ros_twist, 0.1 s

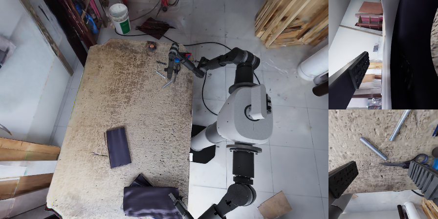R 483 -441 141, 2 -2 -100, -1 -100 2, 80. L 324 535 90, 76 -64 -8, -9 1 -100, 43. Camera 419 311 1436, 5 -30 -95, -99 -16 0

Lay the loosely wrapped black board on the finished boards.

right_twist: {linear: {x: 0.000, y: 0.000, z: 0.000}, angular: {x: 0.00, y: 0.00, z: 0.00}}
right_gripper: {position: 0.080}
left_twist: {linear: {x: 0.007, y: -0.001, z: -0.010}, angular: {x: 0.14, y: 0.11, z: 0.00}}
left_gripper: {position: 0.047}
